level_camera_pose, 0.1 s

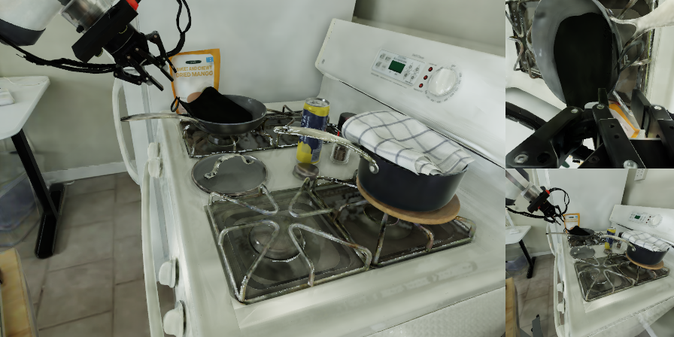R -196 211 693, 60 76 26, -73 65 -20, 29. Camera 366, 3 54 84, 100 -5 0
R451553423560576526427565480029

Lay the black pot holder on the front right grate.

R451554423560576526427565480028
